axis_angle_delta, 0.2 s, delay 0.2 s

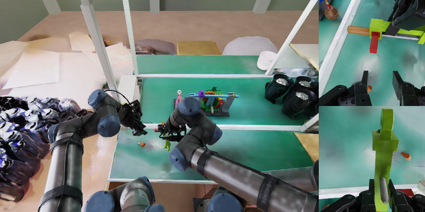R 348 -18 181, 16 27 -95, -14 96 24, 19. L 347 97 214, 8 -52 -85, -96 -27 8, 37. Camera -85 -1 914, 65 2 -76, 3 -100 -1

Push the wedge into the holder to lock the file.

right position: 2.9 -1.9 1.0; rotation: 0.12 0.31 -0.94 28.5; gripper: 0.0
left gripper: 3.7
